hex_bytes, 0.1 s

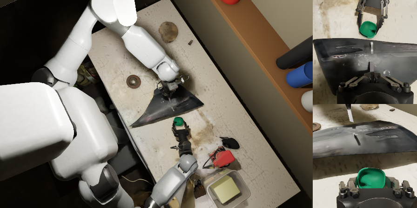R 148 1141 120, -9 58 81, 99 0 12, 63. L 79 1024 254, 10 97 -22, -92 1 -40, 8. Camera 1160, 0 98 20, 100 0 0

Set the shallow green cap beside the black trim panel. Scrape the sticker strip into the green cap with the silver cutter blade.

80E80482E81F8027D55CA800800800800800800FFF
